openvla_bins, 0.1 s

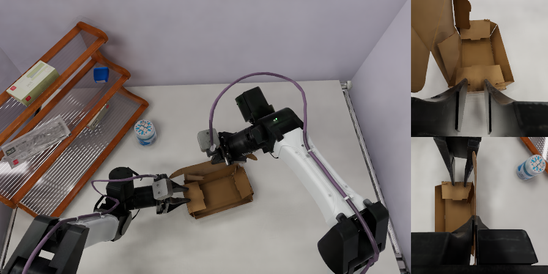R 23 62 796, -77 40 50, -29 -91 29, 3. L -57 165 868, 96 -10 26, 21 87 -44, 30. Camera 918, 1 -46 -89

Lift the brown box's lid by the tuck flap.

127 126 129 124 129 127 10 128 128 128 128 128 128 88
